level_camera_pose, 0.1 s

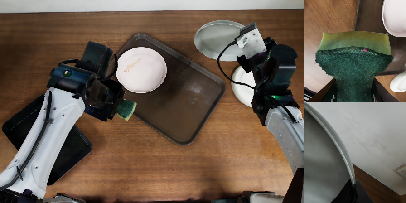R 291 665 453, 2 26 96, 77 -62 15, 4. L -92 713 263, 27 95 14, 40 -24 88, 36. Camera 921, 1 93 36, 100 -1 0
R573666363502526596577438515004 L477678316527595514540476588036

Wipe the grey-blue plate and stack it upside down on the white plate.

R581674364507520598552416514000 L477679316526596513540477589034
